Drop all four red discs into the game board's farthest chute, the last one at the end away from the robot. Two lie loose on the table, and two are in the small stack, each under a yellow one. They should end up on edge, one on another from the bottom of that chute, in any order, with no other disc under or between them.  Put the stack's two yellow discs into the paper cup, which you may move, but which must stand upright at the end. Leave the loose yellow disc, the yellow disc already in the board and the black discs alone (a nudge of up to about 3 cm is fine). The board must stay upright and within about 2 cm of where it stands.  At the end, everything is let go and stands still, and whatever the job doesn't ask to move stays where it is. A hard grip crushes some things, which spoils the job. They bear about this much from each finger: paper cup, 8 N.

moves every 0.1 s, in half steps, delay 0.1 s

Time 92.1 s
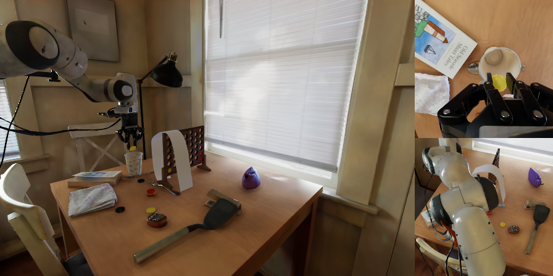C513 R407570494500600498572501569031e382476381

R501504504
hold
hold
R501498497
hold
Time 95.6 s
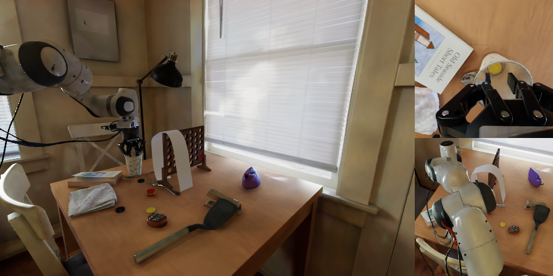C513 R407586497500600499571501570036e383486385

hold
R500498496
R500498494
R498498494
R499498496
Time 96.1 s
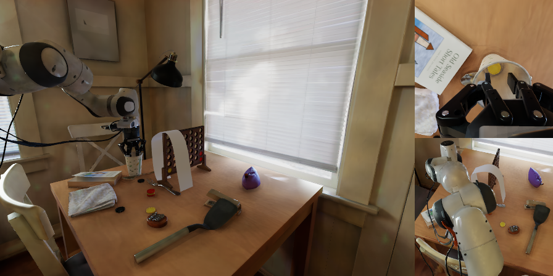C513 R408586497500600499572501569036e383486385

hold
hold
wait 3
R499476498
R499452498
R499428498
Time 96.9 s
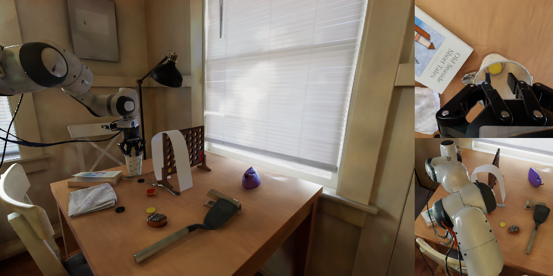C513 R407585497500600498572502569036e383486385

R500412496
R506412466508502505512
R510420436514504510512
R514452405519504516509
R510480379522502519500
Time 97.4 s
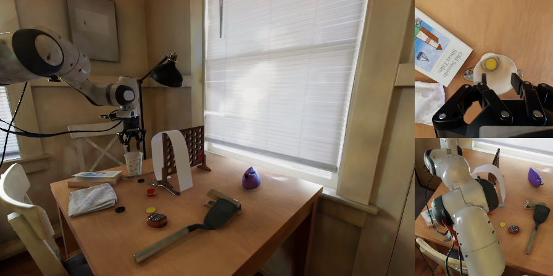C513 R408573497497600503573500568048e384478381

R505502364523502521500
R496508375517500517500
R494510376519500516500
R496510380523500515500
R503510375526500518500
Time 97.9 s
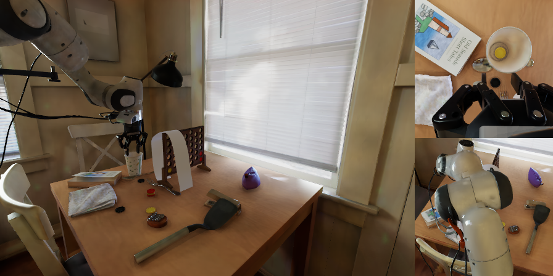C513 R411574482485598516576501565048e387460369

R506506389522498513500
R519504391522500513500
R527504394526500512500
R535508393528502513500
R530506408522500509500
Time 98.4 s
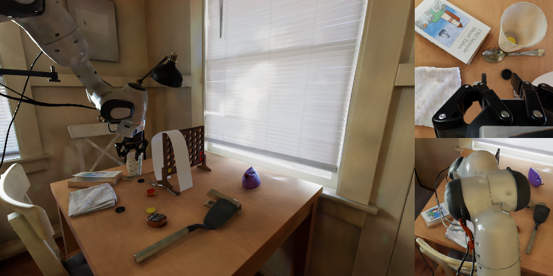C513 R414578468473591531578502563048e392452360

R539508411520502508500
R546508417522502509500
R556510415526502512500
R547510427520500508500
R553510429519500510500
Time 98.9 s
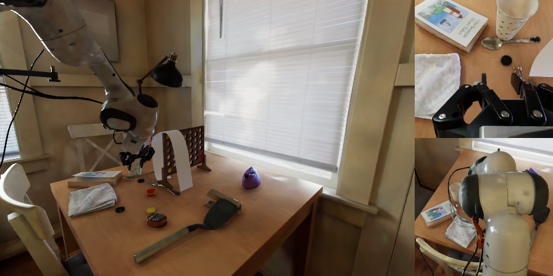C513 R424581456465582545580501560048e400449354

R555510435519500512500
R561514435522500513500
R549516443519500510500
R551530447517502511500
R545538454517500511500
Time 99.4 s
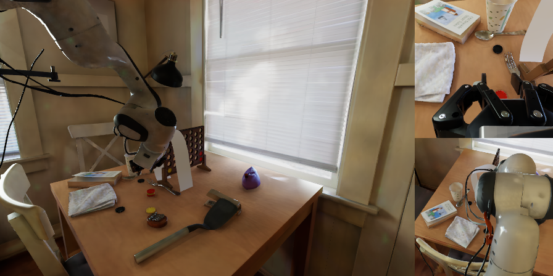C513 R436582447459572556582501558048e409450349

R542542459517500511500
R540540464514500508500
R528542479510500505500
R514542491
R500540500
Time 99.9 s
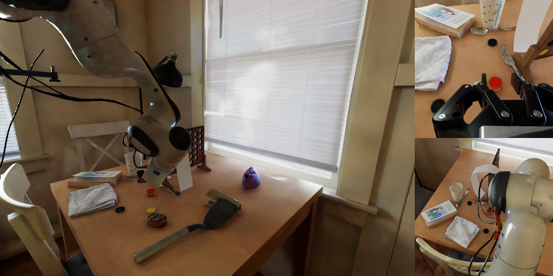C513 R443587442455563564583502556048e417454349

R494538500
R494534500
R495532498
R495532498
R494534496
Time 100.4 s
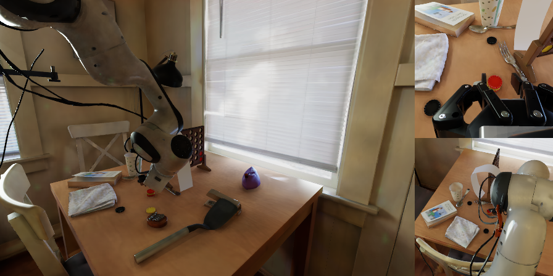C513 R443592444454561565583502556048e419457351

R496530495
R497526493
R497520491
R498516490
R497516491
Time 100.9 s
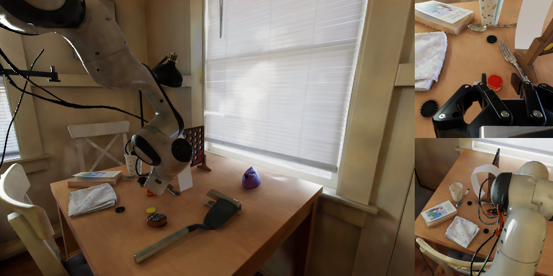C513 R443594444454561565582502557048e420459352

R498514490
R498512490
R497508493
R497504493
R498500494
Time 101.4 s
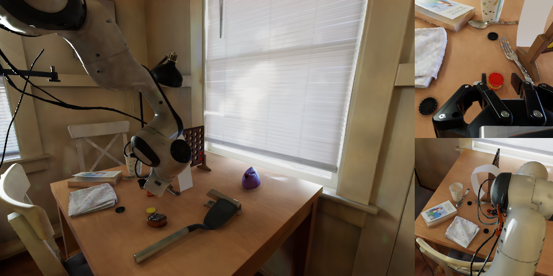C513 R442596444455562564582501557048e420460352

R500498494
R500496496
R501496497
R499496498
R497494499
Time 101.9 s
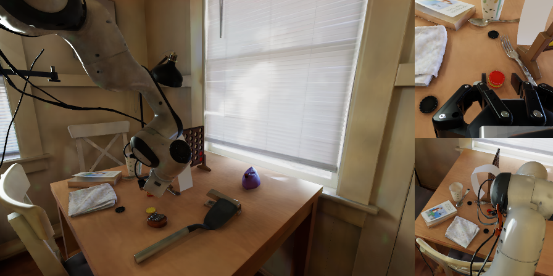C513 R442596443455563564582501557048e420460352

R497494499
R497494499
R499494498
R499494498
R499496498
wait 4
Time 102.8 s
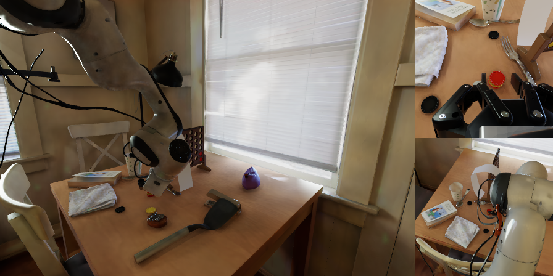C513 R442595443455563564582501557048e420459352

hold
R497508510
R493514515
R491518521
R491522522
R493526522
R499528520
R503532518
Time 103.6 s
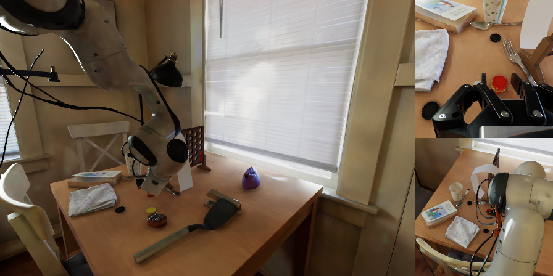C513 R440596444454562564582501557048e419459353

R505534519
R506536521
R508532521
R508528521
R510524520
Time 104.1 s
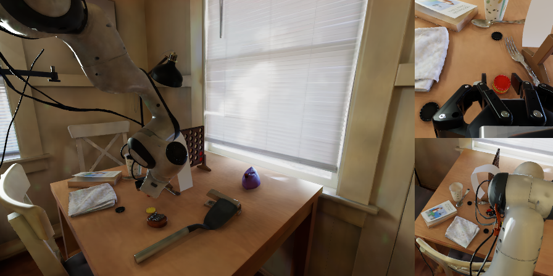C513 R439598445454562563582502557048e419461354

R509520518
R508518516
R504514511
R504508505
hold
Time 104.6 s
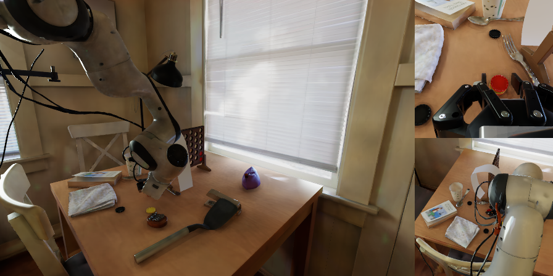C513 R440601447455563563582501557048e421463356

R504496499
R501494497
R500494496
R499494496
R499494496
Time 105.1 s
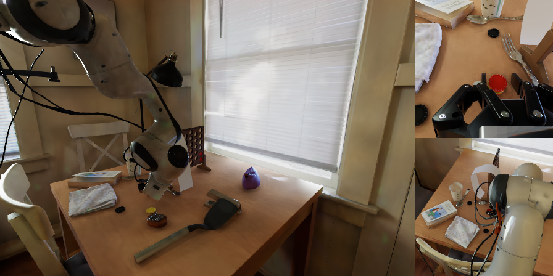C513 R440601448455563564582501557048e421464356

R497494497
R497496497
R497496497
R496496495
R496494495501500502500
R496494495
R496494495
R496494495
R497494497
R497494499
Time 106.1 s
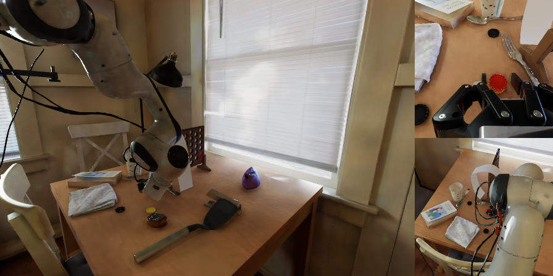C513 R440601447455563564582501557048e421464356

R497496499
hold
hold
hold
hold
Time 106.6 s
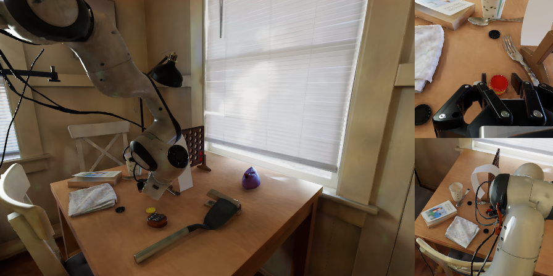C513 R440600447455562564582502557048e421463355

hold
R501502502
R501502504
R501504504
R501504504
R501504504
R501504504
R501504504
R501504504
R501504504
R501504504
R501504504
R501504504
R501504504
R501502504
R501504502
R501504502
R501504502
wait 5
R499500498500500500460
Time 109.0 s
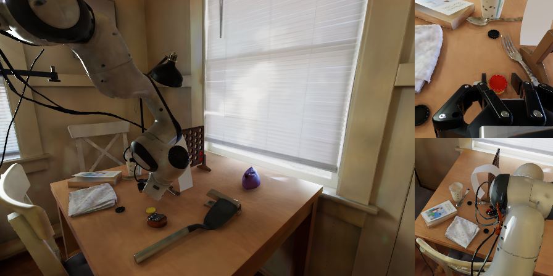C513 R440601447455562564582502557048e422464356

R499500498500500500460
R499500498500500500460
R499500498500500500465
R499500498500500500469
R499500498500500500469
